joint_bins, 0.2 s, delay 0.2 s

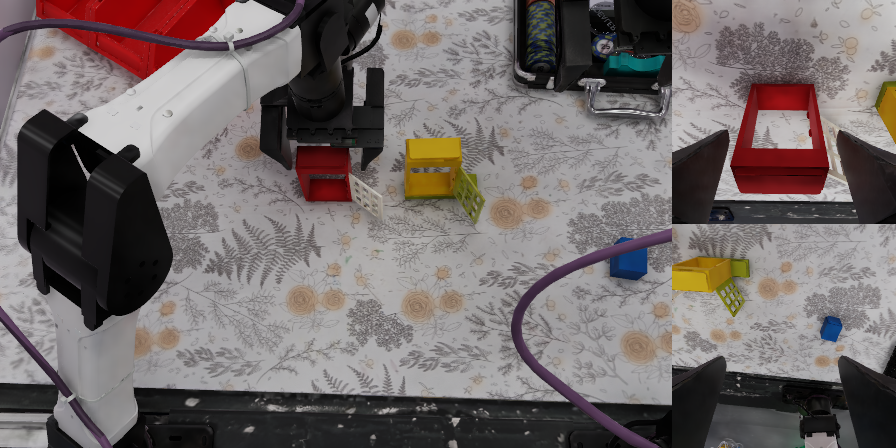R joints 15 105 124 -91 -1 12, 331 -209 261, 32 8 -95, 6 -100 -7, 90. L joints -33 125 111 -69 -5 -31, 354 71 74, 14 1 -99, -2 -100 -2, 90. Camera 7 -2 705, 37 8 -92, 2 -100 -8

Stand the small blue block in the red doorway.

123 119 98 139 127 128 222 128 119 125 129 129 128 254
